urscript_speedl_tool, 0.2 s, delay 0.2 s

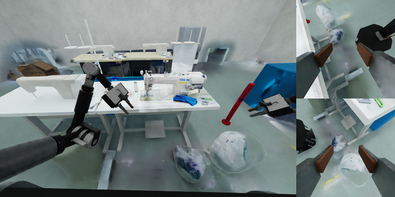R 707 516 493, -50 82 28, 49 0 87, 50. L -125 437 459, 57 79 -23, -37 0 -93, 51. Base. Head 0 37. Camera 604, -1 61 79, 100 2 0

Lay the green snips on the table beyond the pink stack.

speedl(in_tool([0.000, 0.000, 0.000, 0.00, 0.00, 0.00]), a=5) # right
rq_move(83) # right
speedl(in_tool([0.000, 0.000, 0.000, 0.00, 0.00, 0.00]), a=5) # left
rq_move(82) # left
set_base([0.046, 0.016, -0.01])
set_head([0.00, 0.00])
